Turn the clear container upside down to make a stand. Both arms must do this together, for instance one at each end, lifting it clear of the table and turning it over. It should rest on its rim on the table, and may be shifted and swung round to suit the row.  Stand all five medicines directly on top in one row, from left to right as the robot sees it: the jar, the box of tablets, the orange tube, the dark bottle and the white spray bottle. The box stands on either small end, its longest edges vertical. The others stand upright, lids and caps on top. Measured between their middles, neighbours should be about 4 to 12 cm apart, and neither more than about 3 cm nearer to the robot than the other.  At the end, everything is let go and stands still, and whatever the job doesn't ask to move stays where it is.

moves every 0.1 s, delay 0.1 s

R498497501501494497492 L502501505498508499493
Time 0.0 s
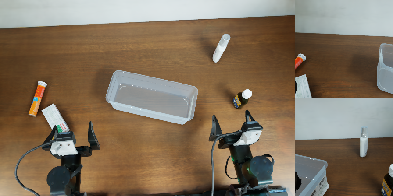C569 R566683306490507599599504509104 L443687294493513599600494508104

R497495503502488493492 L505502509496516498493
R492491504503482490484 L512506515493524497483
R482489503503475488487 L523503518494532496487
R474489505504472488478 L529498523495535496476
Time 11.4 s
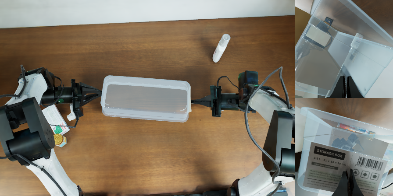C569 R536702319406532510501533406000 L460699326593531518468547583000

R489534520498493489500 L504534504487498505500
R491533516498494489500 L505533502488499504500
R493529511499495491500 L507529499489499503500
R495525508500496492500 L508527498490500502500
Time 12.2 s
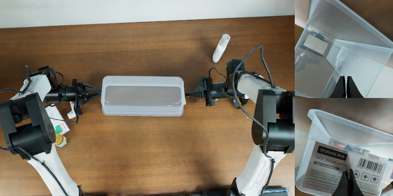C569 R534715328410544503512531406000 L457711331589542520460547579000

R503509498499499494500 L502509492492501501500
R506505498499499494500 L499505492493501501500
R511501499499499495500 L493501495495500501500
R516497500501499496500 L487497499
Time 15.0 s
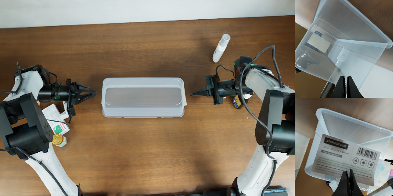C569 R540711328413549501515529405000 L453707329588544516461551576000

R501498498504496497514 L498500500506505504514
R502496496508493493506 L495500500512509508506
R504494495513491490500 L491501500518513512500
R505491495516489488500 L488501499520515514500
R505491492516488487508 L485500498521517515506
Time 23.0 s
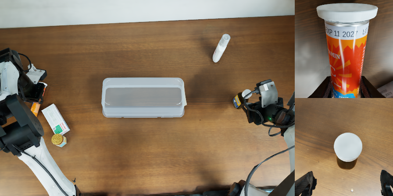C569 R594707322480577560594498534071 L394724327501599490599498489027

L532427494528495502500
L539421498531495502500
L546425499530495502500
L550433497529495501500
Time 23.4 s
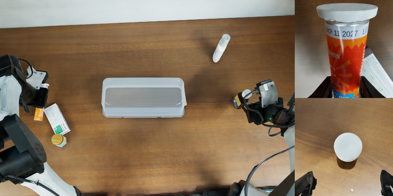C569 R594707322480577560594498534071 L405710321498599511600503493027

L550437495528494500500
L549438493528494499500
L548437493529494499500
L549439493529493500500
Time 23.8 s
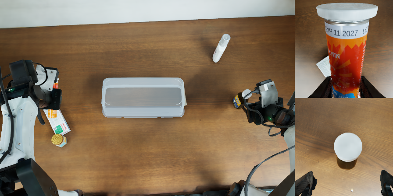C569 R594707322480577560594498534071 L421695319495593536600506498027

L549442493529493500500
L544451495526492500500
L537459496523491500500
L530466496520490500500
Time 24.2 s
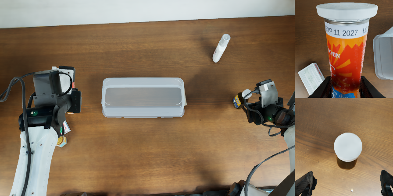C569 R594707322480577560594498534071 L440683319495581559600505501027

L529470498520490500500
L529471500522490501500
L528473500521490501500
L526477501521490500500
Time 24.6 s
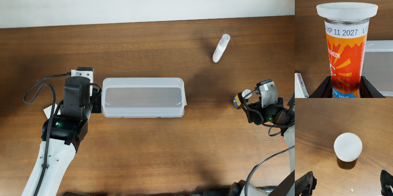C569 R594707322480577560594498534071 L455680320493570571600505504027

L526478504522489500500
L524481504521489500500
L524487505519489501500
L523491506519489501500
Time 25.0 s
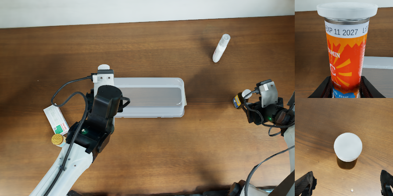C569 R594707322480577560594498534071 L470678323491555583600503509027

L522490507519489501500
L522491506519489502500
L521490506519490502500
L518491504517490502500
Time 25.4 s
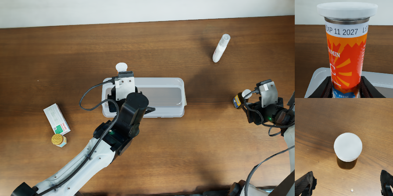C569 R594707322480577560594498534071 L483680327487539591599501514027

L505490501511492502500
L503489500511492503500
L504485502514493501500
L508489501513494503500
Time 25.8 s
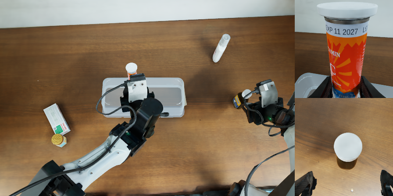C569 R594707322480577560594498534071 L490681329482526595598497519027

L504493499509495505500
L502492499507495505500
L499491499505496503500
L499491499504497502500
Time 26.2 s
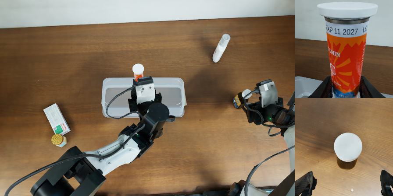C569 R594707322480577560594498534071 L494684330479518596598498521027

L499490499504497501500
L501490499504498500500
L501490500503498500500
L499487500503498500500
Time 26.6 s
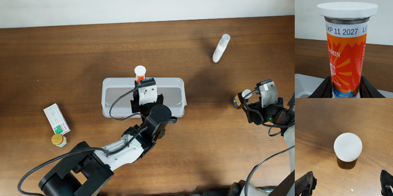C569 R594707322480577560594498534071 L495686331478517596597499523027

L498483500504498499500
L498481500504499498500
L499480500504499498500
L499481500504499499500
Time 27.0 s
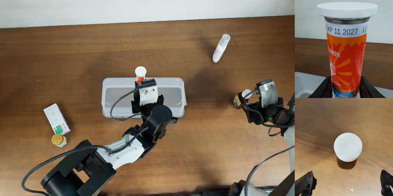C569 R594707322480577560594498534071 L495687331477517596597500523027

L499481500504499499500
L499482500504499498500
L499483500503499498500
L500484500503500497500
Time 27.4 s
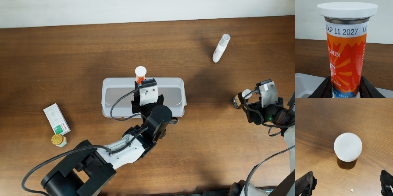C569 R594707322480577560594498534071 L495686330477516596597501524027

L500486500503500497500
L501492501
L501497501
L501498501
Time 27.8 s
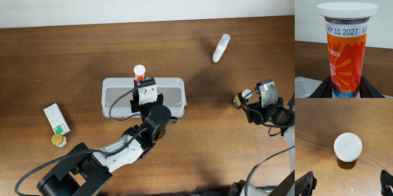C569 R594707322480577560594498534071 L495683330476514596597499524027

L501498501
L501498501
L501498501
hold
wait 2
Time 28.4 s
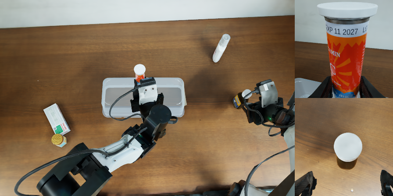C569 R594707322480577560594498534071 L495683330477514596597498524027

hold
R498507505500501500500 L500504500
R497514511500502500500 L500508500
R493524514498504501500 L500512500
R491532512496505502500 L500519500498500502500
R492531509495505503500 L500525499496500504500
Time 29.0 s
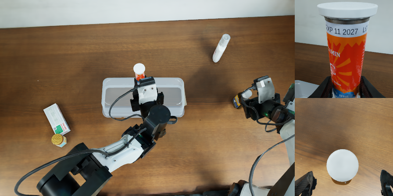C569 R593710328482575564594495534071 L495681331477511597597494524027

R495528506495504502500 L499530499495500505500
R496521503496503502500 L499529498496500505500
R496517501497502501500 L498528498496500504500
R497512498497502501500 L497528497495500506500
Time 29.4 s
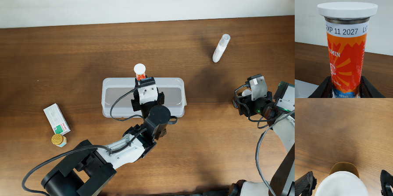C569 R591716332482576563595496532071 L496682331477510597597492524027

R498509496497502501500 L497526496494500506500
R499507495497502501494 L496525496494500506537
R498506495498501500494 L496524496494500506537
R498506495498501500487 L496524496495500506520
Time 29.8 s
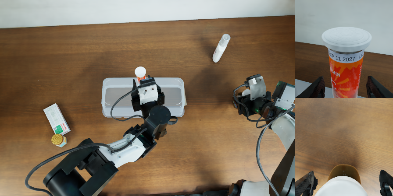C569 R591718332482576562595497531067 L496683332477510597597492524053

R498506495498501500487 L496524496495500506500
R499504497498501500487 L496523496495500505500
R500502498499500500487 L497516497496500504500
R500501499499500500487 L499507498
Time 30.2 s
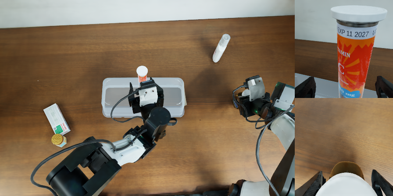C569 R591719331483577561595497530048 L495688331477513596597497524063

R500501499500500500487 L499504499
R500501499500500500487 L500503499
R499501499500500500487 L500502500
R500501499500500500487
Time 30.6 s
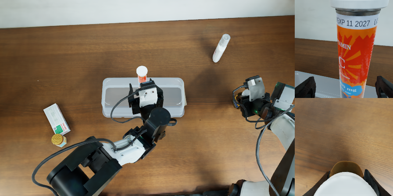C569 R591719331483577561595497530034 L495689331476514596597498524063

R500501499500500500494
R500501499500500500494
R500493499500500500494 L502497490
R500485499500500500504 L505494481
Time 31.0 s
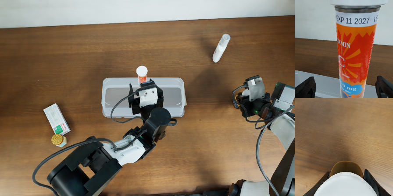C569 R591719331483577561595497530033 L495689330476514596597499524063

R495473500500497500500 L502489468499499498500
R492461504502495499500 L496479462498498494500
R494459511505494498500 L493473470501496490500
R489451518509493497500 L483474476500494484500
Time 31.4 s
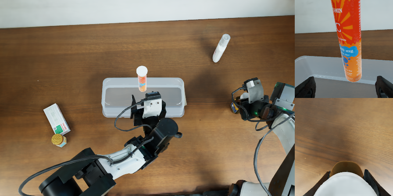C569 R588717326479581554595503531033 L497691320477521595597509521063

R482447518509491497500 L472483476494493484500
R481449516509491497500 L473481480495493481500
R479448516510492497500 L474480485496493476506
R476449515509492498500 L472486488494494477506
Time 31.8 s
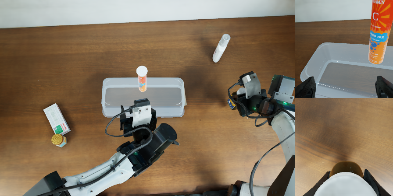C569 R581709328476581553592503539033 L487689310472534590596511525064

R477453514509492498500 L476486492494495478500
R477452514509493499500 L473489497493494479500
R474451512508493499500 L470496498490495481500
R475453512508494499500 L473496500491496483500
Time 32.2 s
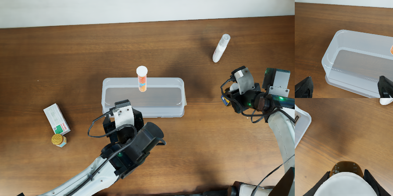C569 R572702328471581551588502547033 L476689305471548583595502531068

R474452513509494500500 L473498502490497484506
R472453512508494500500 L470502503487498486506
R473456511508495500500 L474502503488499487500
R470457511508495500500 L476500505488501487500
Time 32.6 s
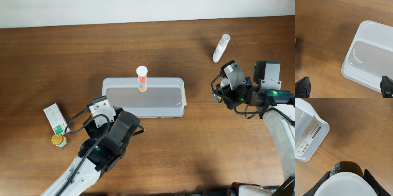C569 R562694330467581549584501555033 L463692305471563572592497540074

R468459509507494500500 L475499508488502487500
R470461509507495501500 L478495511490502488500
R469464510507495501500 L479492514491503488505
R466469509506495501500 L476494515490503488505
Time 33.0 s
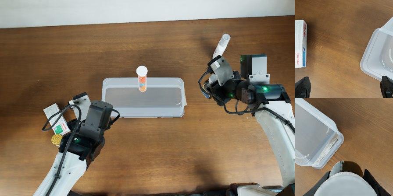C569 R551688330463580547579500562033 L451696304474577558589496546075

R468473509505495501500 L478495514491503489500
R466478509504495501500 L478496515491503489500
R464482509504495501500 L474496516490503489500
R466483509504495501500 L475494517492503490500
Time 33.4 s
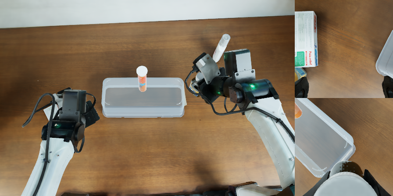C569 R540685330460580545574499568033 L440699305480589542586495550078

R466484510505495502500 L474494518493503490500
R464484513506495502500 L471495518492502490500
R465484512505496502500 L471495518494501492500
R465486511505495502500 L470497519493501492500
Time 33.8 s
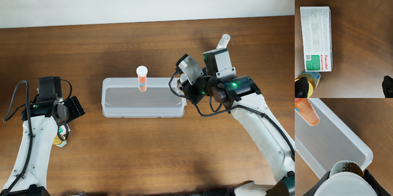C569 R528687330457580541568499573033 L430702306488596525584496554078

R467486512505495503500 L469497518493501492500
R470486512506495503500 L469497519494501493500
R474486511505495503500 L473498516495501493500
R478485511505496503500 L478498516495500494500
